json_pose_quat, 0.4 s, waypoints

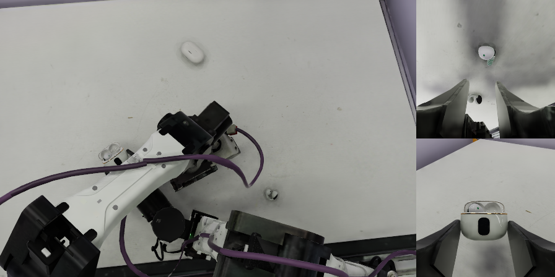R 298 162 86, 82 56 9, 57 -82 -7, 54. L 264 49 39, 1 5 -100, -93 -38 -3, 31. Camera 135 -11 771, 27 -3 -96, -11 -99 0
{"right": {"position": [0.298, 0.162, 0.086], "rotation": [0.244, -0.650, -0.175, -0.698], "gripper": 0.054}, "left": {"position": [0.264, 0.049, 0.039], "rotation": [0.023, -0.830, 0.558, 0.011], "gripper": 0.031}}

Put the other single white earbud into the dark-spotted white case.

{"right": {"position": [0.296, 0.162, 0.082], "rotation": [0.249, -0.652, -0.179, -0.694], "gripper": 0.012}, "left": {"position": [0.267, 0.044, 0.043], "rotation": [0.017, -0.828, 0.560, -0.005], "gripper": 0.032}}
